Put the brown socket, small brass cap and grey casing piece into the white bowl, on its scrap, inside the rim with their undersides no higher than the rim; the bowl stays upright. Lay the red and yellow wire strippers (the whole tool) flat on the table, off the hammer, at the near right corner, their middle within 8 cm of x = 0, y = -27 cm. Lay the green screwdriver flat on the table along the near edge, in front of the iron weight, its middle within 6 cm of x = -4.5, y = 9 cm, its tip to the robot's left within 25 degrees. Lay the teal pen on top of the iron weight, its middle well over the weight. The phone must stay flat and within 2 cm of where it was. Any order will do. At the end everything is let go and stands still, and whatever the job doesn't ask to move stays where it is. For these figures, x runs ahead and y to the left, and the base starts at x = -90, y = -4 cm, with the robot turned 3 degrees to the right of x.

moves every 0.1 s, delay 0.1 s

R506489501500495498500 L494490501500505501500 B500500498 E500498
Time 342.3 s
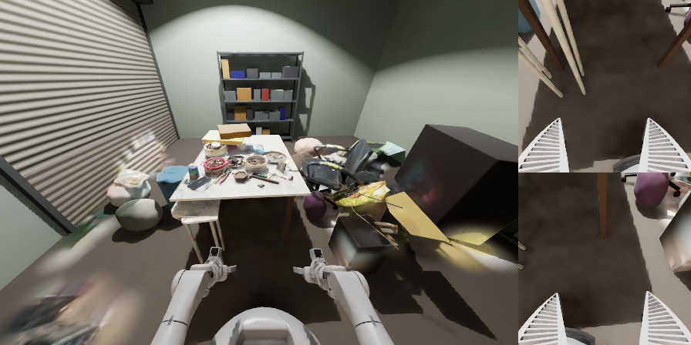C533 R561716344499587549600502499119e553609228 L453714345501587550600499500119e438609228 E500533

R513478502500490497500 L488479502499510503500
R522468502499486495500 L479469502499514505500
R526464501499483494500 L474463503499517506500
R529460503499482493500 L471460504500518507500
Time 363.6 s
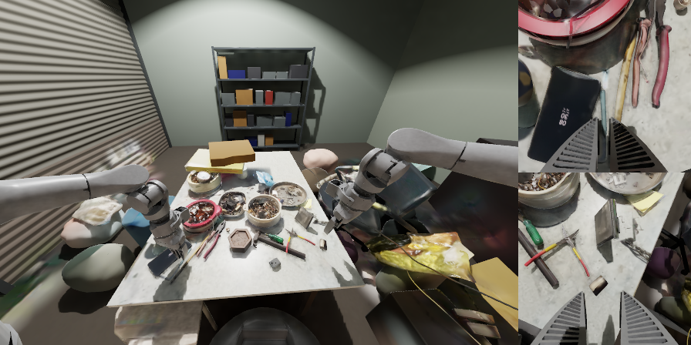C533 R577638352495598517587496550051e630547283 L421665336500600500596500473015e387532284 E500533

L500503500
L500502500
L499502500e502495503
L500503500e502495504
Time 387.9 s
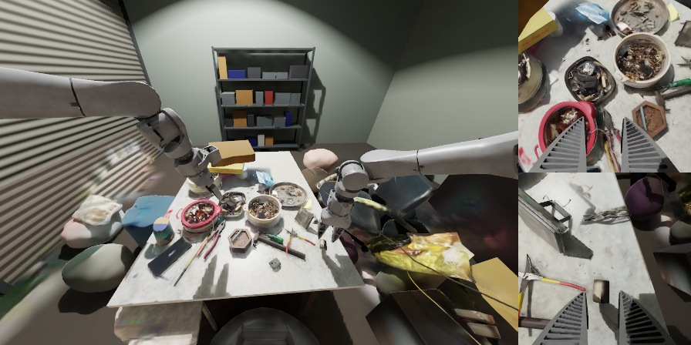C532 R574651350500600501596500473046e622529291 L454604370512592536577514438054e395491286 E500533

R501503500499504500500e496492505
R502504499499504499500e496491506
R500500506500503499500
R499501504500503500500
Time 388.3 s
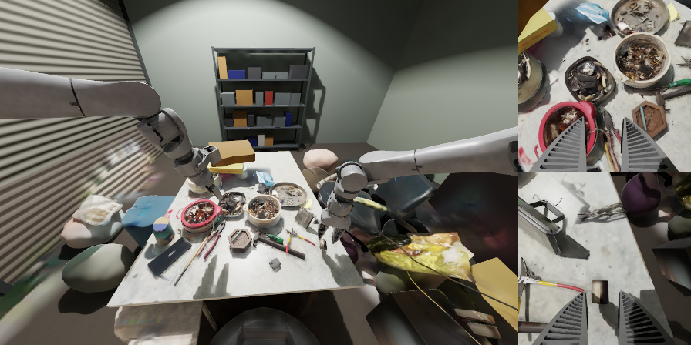C532 R574652350500600499595500468046e621528293 L454604370512592536577514438054e395491286 E500533

R501502501
hold
hold
hold
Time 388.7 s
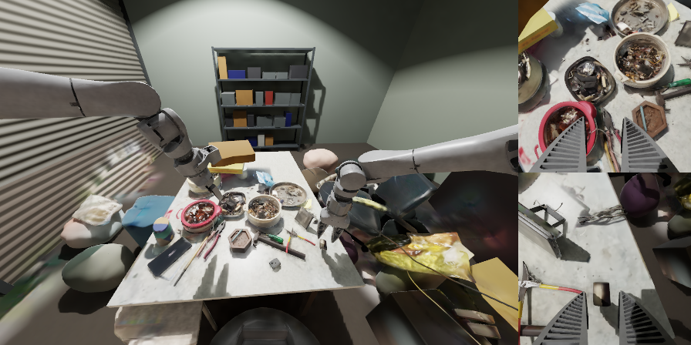C532 R574652350500600500594500466046e620528293 L454604370512592536577514438054e395491286 E500533

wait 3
R500505499500501500500
R500509498500503500500
R500513498
R499515498
R500510499
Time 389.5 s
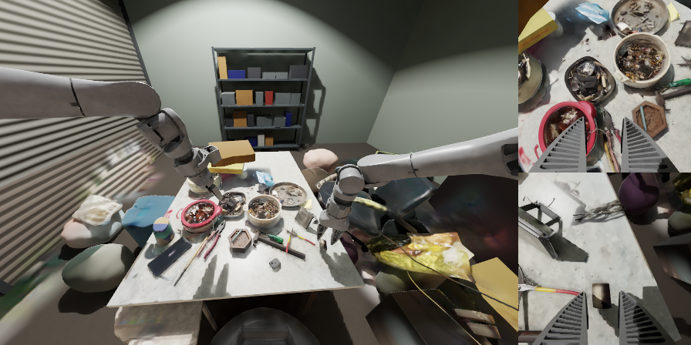C532 R574656350500600499593500463046e620529293 L454604370512592536577514438054e395491286 E500533

R501510500
R501512502
R501513501
R501512501
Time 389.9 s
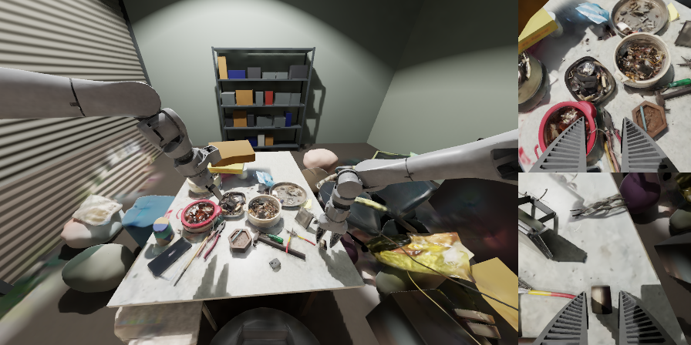C532 R574660350500600499593500463046e619531294 L454604370512592536577514438054e395491286 E500533

R501507501501499500495
R501503501501499500495
R500500500500499500492
R499500500500500499492
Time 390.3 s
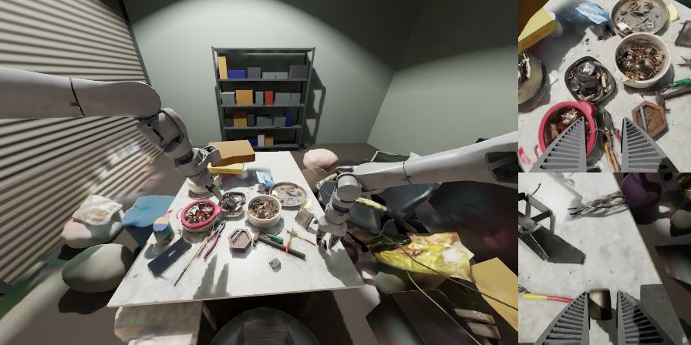C532 R574662350500600500593500464039e619532295 L454604370512592536577514438054e395491286 E500533

R499500500500500499492
R499500500500500500492
R499500500500499500492
R499500500500499500492
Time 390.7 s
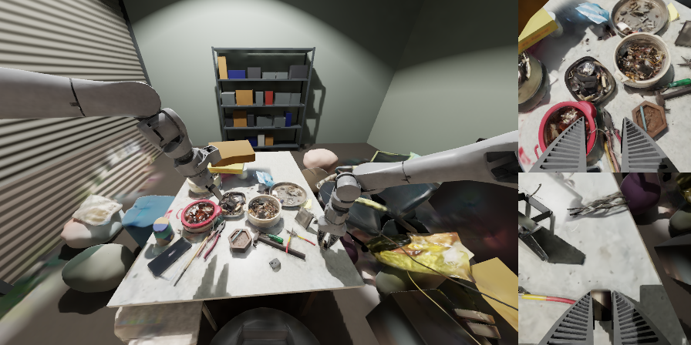C532 R574662350500600500593500464025e619532295 L454604370512592536577514438054e395491286 E500533

R500500500500500500492
R500500500500500500492
R500500500500500500495
R500500500500500500495
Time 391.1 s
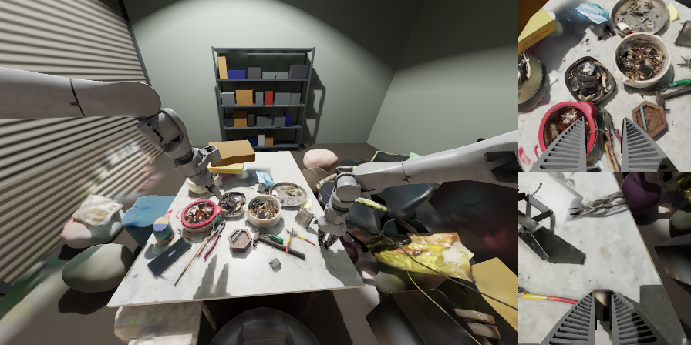C532 R574662350500600500593500464020e619532295 L454604370512592536577514438054e395491286 E500533

R499485500500500500506
R499470501
R490462510502495500500
R481462518504490500500
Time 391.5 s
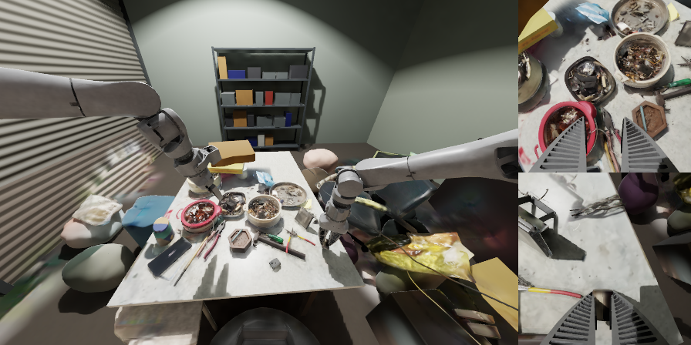C532 R574656349501600500594499465020e619529294 L454604370512592536577514438054e395491286 E500533

R471463524505485500500
R466465528506481500500
R469469527506482499500
R473473524505485499500e482479516
